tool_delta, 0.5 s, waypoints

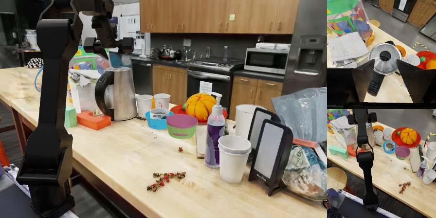R -205 89 903, 4 72 69, 100 0 -5, 52. Camera 357, 0 33 94, 100 0 0

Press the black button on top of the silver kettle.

R504500518500500500481
